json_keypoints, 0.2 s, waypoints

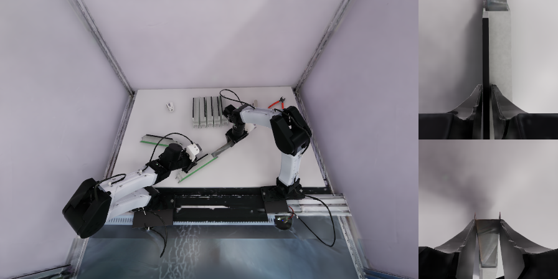R 286 -101 36, 3 -5 -100, -85 -53 0, 26. L 178 105 55, 40 -68 -62, -86 -50 0, 7. Camera -145 29 852, 49 -1 -87, -7 -100 -3
{"right": {"points": [282.4, -95.7, 156.1, 305.5, -89.4, 36.3, 266.7, -113.4, 36.2]}, "left": {"points": [130.3, 186.7, 128.8, 166.6, 98.4, 54.9, 189.9, 112.1, 55.0]}}

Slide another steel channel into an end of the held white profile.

{"right": {"points": [262.3, -60.2, 158.3, 271.4, -57.1, 38.3, 254.0, -67.0, 38.4]}, "left": {"points": [130.2, 186.7, 128.7, 169.1, 100.0, 54.8, 186.4, 110.1, 54.9]}}
